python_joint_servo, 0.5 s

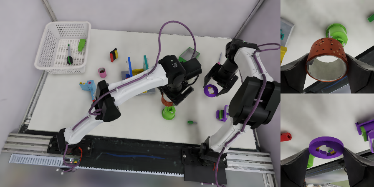R joints -9 105 87 -73 0 28, 305 -341 109, -1 0 -100, -62 -78 1, 67. L joints -63 142 149 -83 -4 -16, 230 -131 132, 19 -21 -96, -71 -71 1, 68. Camera -122 -14 829, 46 2 -89, 7 -100 1
right.servo_j([-0.165, 1.834, 1.513, -1.268, 0.005, 0.493])
right.gripper.move(0.067)
left.servo_j([-1.092, 2.470, 2.593, -1.441, -0.075, -0.287])
left.gripper.move(0.068)

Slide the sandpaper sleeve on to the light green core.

right.gripper.move(0.026)
left.servo_j([-1.156, 2.490, 2.555, -1.415, -0.129, -0.461])
left.gripper.move(0.027)
